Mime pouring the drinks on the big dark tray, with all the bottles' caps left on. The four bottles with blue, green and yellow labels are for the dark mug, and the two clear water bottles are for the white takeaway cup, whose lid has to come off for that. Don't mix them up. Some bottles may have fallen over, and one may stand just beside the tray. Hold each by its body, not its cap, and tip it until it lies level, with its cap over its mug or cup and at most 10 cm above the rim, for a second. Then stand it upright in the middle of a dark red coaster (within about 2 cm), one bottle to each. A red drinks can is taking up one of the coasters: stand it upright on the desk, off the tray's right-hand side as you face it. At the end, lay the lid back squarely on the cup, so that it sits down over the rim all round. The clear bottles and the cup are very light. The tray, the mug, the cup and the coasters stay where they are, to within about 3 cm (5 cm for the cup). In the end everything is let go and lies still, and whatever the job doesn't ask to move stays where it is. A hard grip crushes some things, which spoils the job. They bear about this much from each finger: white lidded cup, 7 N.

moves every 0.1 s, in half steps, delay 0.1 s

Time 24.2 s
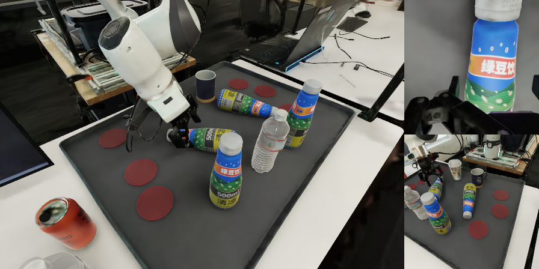C545 R493607358537592516523474594088e431471430

R515530500
R516530499
R516528499
R514524498
R510518497
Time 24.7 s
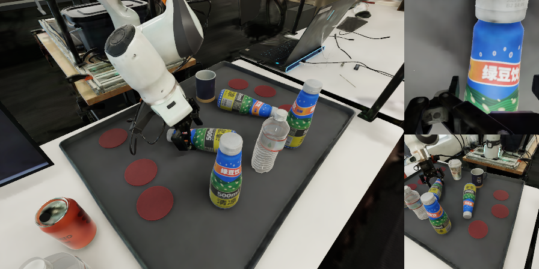C545 R494610359537592516523474594088e432473429

R508514498
R508512498
R508512498
R506512498
R503510497
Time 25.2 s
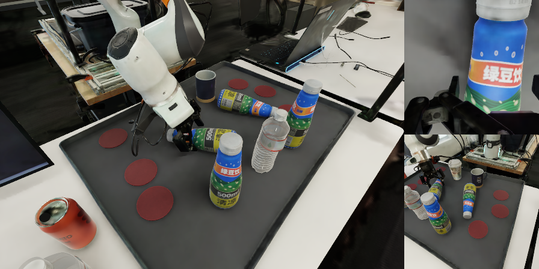C545 R495612359537591516523474594088e432474428

R499506498
R497502497
R496500499
R498498499
hold
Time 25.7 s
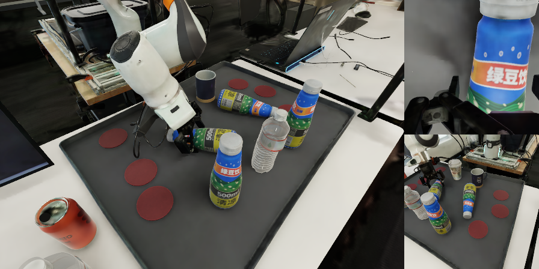C545 R495613358537592516523474594088e433475428

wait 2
R499498502
R499498502
R499498502
R499498502
R499498502502500501460
R499498502502500501460
R499498502502500501460
R499498504502500499460
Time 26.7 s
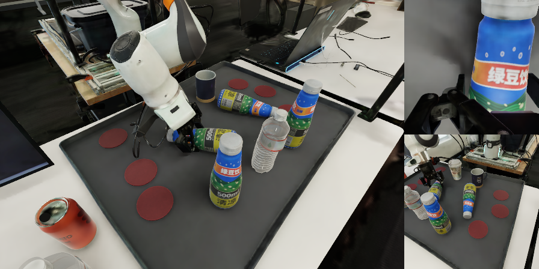C545 R495613358537592516523475594070e433475428

R499496502502500499460
R499498502502500499460
R499498502502500499460
R499498502500500500460
hold
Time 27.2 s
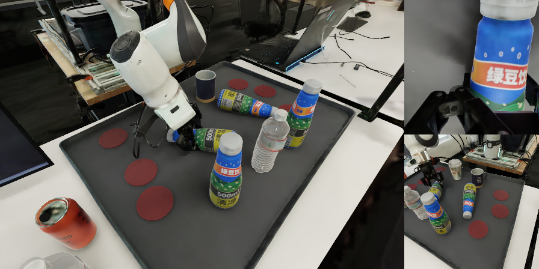C545 R495613358537592516523474594063e433474428

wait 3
R501450502501502502490
R501402504501504502490
R507364502498520507490
R511344501493536511490
R514348511490546516490
R515358521489550518490
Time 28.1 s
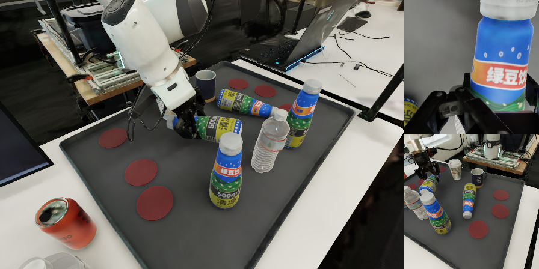C545 R498595356537592512533475591063e433466436

R515376537489552520490
R513390544487554521490
R513416559485554521490
R512436569485552519490
R512462580484550517490
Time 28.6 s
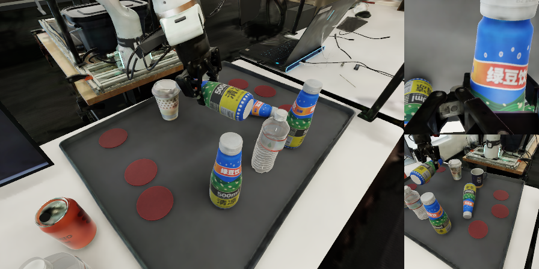C545 R503573363528596498562483576063e435453455

R509478585482548518490
R508490588482548516490
R510494589481548514490
R510498589483548512490
R508500589483548512490
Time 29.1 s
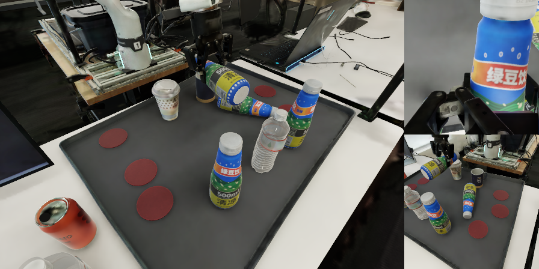C545 R506570380512598487584497554063e434448469

R508498560485534507490
R504504555487530504490
R500506548487530504490
R498510549487528506490
R501506539491520505490
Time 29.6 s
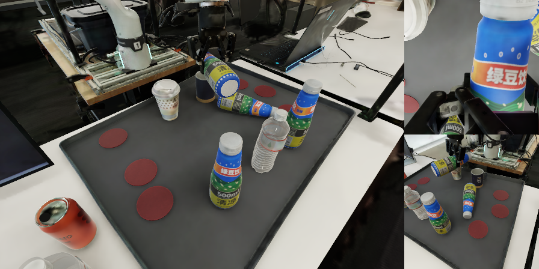C545 R506572392502598479594505532062e433446475

R502506533493516504490
R499506525493514504490
R500506521493512504490
R501508523493510504490
R503506522492508502490
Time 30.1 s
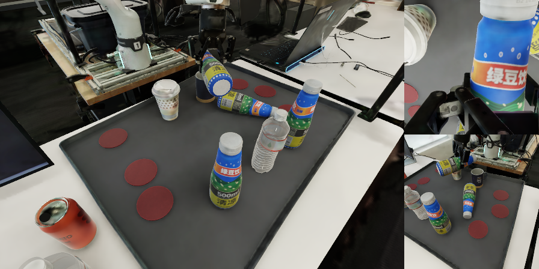C545 R504575398496597477597509521062e433446477

R504506520492508502490
R504506520492508502490
R505504517495506504490
R506502513494502502490
R509498508
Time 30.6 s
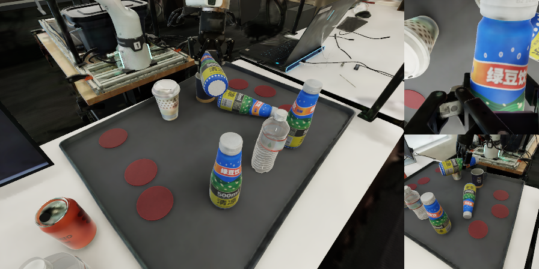C545 R503577400493597476598511515062e433446477

R510498505
R510496505
R512496505
R512496505
R509496503
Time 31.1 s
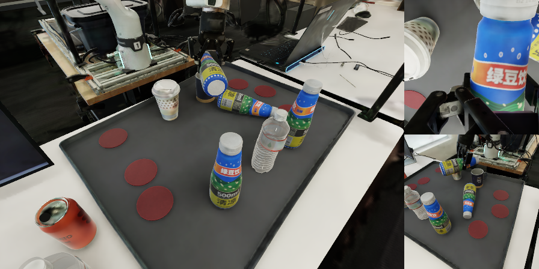C545 R503577401492597475598511514062e433446477

R507496502
R504496501
hold
hold
hold
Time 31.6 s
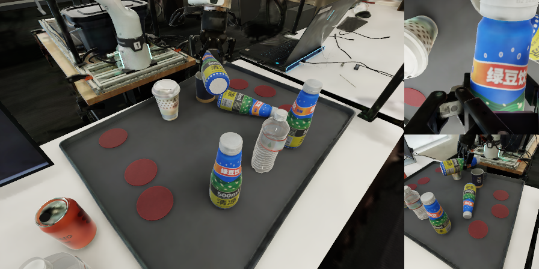C545 R504577401492596474598512515062e433446478

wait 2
R484480488511494507490
R470458478521488515490
R451442462532482524490
R441436451540478528490
R434446449544476529490
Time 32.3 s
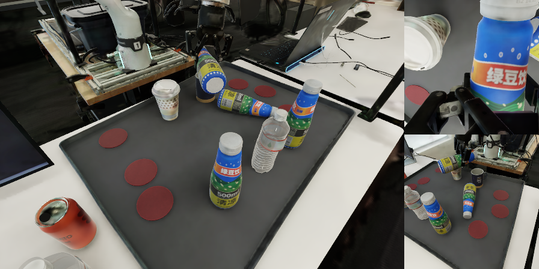C545 R499572399486597481596518521062e432446478

R431460450548476529490
R429476452550476529490
R429488452550476529490
R430498454552476528490
R428502455552476528490
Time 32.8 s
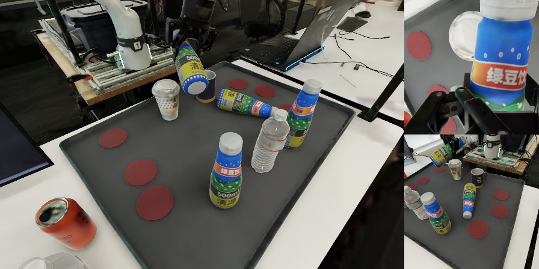C545 R483563391468595500587530539062e433447473

R427504453552476528490
R422504450550476529490
R420506449548476529490
R420506449548476529490
R419506451548476529490
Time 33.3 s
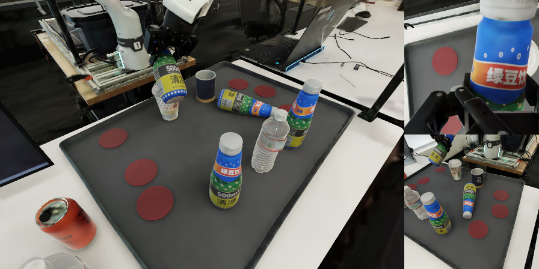C545 R467562385449584519574532559062e438452460

R419508451548476529490
R417510452548478529490
R415510454548478527490
R415514454548480527490
R414516457548480527490
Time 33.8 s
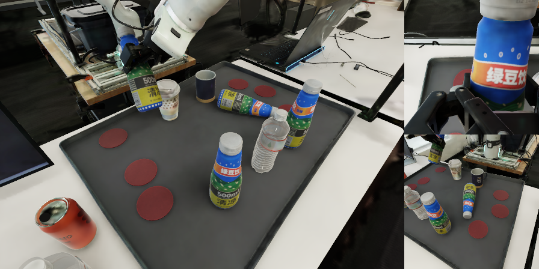C545 R449562378431566529558528576062e442460448

R415520459547482525490
R413524461547482525490
R415532467545482526490
R416538471545482526490
R421550480543484525490
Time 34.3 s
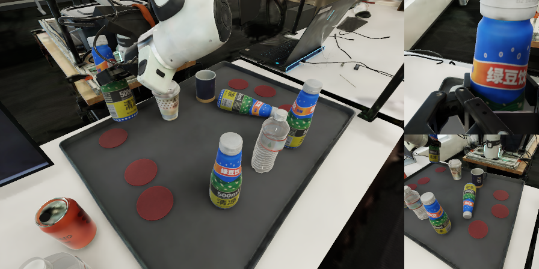C545 R432565371417545532543518588062e445468439

R425556485543486525490
R447544491532492517490
R461550495527494515490
R474550495524496511490
R477550494522496510490
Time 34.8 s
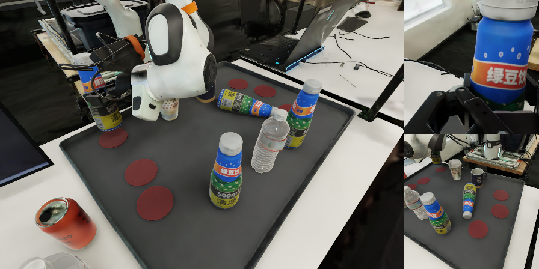C545 R421573370409529530533507594062e448476432

R484550494519498507490
R489546493514500504490
R494542493511502503490
R495536491511502501490
R495534491508502500490
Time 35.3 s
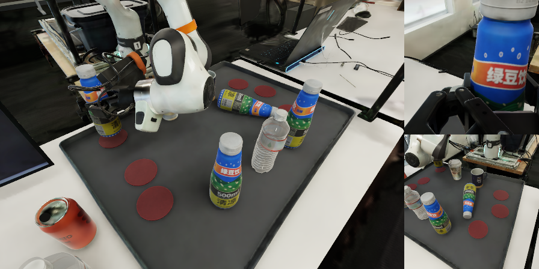C545 R419580370407524530531503595062e449481429

R496526493508502500490
R496528493508502500490
R496530495508502498490
R496534495506502498490
R496532495506502498490
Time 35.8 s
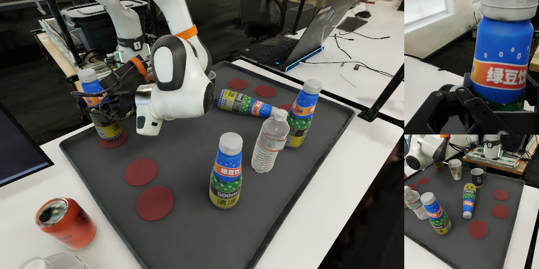C545 R419583370407523530531503595062e450483428

R496528495506502498490
R496524495506502498490
R496520495506502498490
R496520495
R496520495
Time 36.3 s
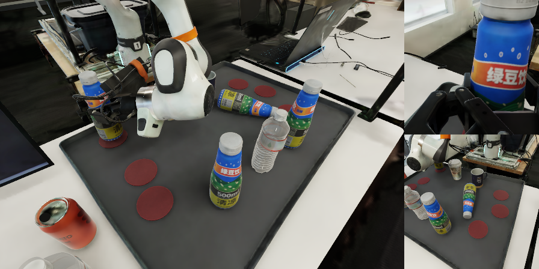C545 R419584369407523530531502595062e450485427

R497518497506502498490
R498514499
R500508500
hold
hold
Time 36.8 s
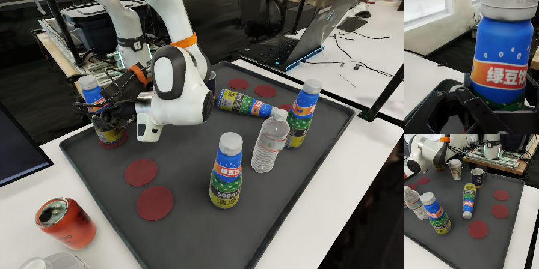C545 R418587368407522530531500595062e450487426

R501496504
R500496506
R499496504
R499496504
R499496504
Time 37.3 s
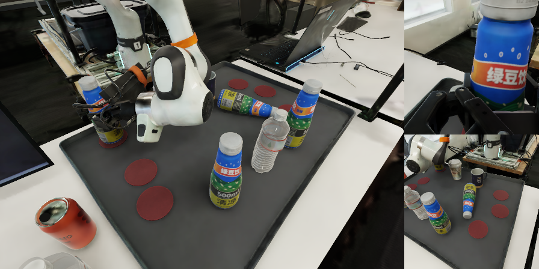C545 R419587368408523531532500595062e450487425

R499496504
R499496504
R499496502
R499496502500500500526
R499496502500500500526
R499496504500500500526
R499498504500500500519
R499500504501500502510
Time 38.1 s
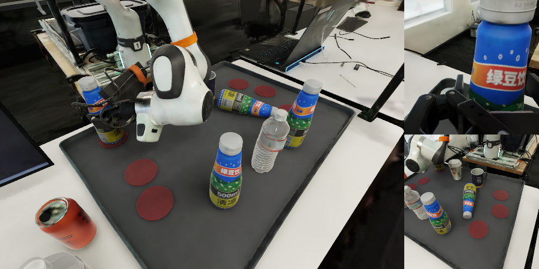C545 R419586368408523531532500595083e450487426

R499502504
R499502504
hold
hold
hold
